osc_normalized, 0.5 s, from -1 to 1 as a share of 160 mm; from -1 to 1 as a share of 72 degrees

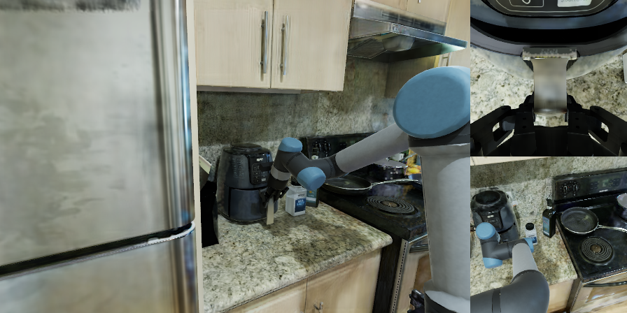R 606 187 123, 41 2 -91, 6 -100 0, 29. Camera -156 649 516, 90 -37 -22, -38 -93 0

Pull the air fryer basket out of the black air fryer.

[-0.522, -0.034, 0.005, 0.000, 0.000, 0.000, 1.00]
